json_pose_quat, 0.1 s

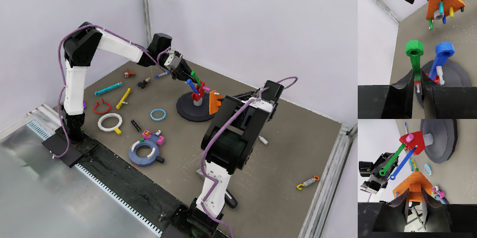R 381 -138 175, 40 79 -46, -28 -37 -89, 21. L 437 23 176, 12 -97 -19, -84 0 -54, 11. Camera -230 -399 776, 54 42 -73, 60 -80 -1
{"right": {"position": [0.381, -0.138, 0.175], "rotation": [0.510, -0.823, 0.230, -0.100], "gripper": 0.021}, "left": {"position": [0.437, 0.023, 0.176], "rotation": [0.266, 0.408, -0.654, 0.578], "gripper": 0.011}}

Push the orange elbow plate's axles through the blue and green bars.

{"right": {"position": [0.384, -0.104, 0.211], "rotation": [0.627, -0.762, 0.133, -0.094], "gripper": 0.001}, "left": {"gripper": 0.000}}
